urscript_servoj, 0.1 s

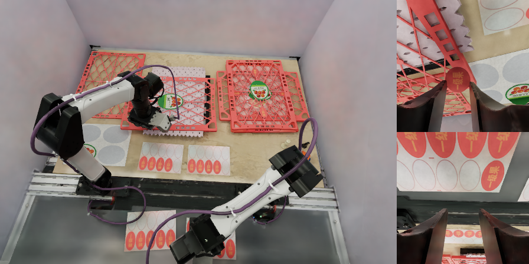R joints 125 92 61 -59 0 -57, -120 -84 72, 0 -2 -100, -3 100 -2, 43. L joints -32 94 69 -66 0 78, 251 189 100, -2 1 -100, -94 34 2, 32. Camera -180 -47 867, 46 0 -89, 5 -100 2
servoj([2.1798, 1.6131, 1.0650, -1.0366, -0.0019, -0.9959]) # right
rq_move(131) # right
servoj([-0.5576, 1.6350, 1.2045, -1.1576, 0.0016, 1.3554]) # left
rq_move(163) # left

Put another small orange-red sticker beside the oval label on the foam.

servoj([2.1839, 1.6018, 1.0950, -1.0870, 0.0041, -1.0069]) # right
rq_move(129) # right
servoj([-0.4017, 1.9671, 1.5837, -1.1899, -0.0060, 1.2593]) # left
rq_move(196) # left
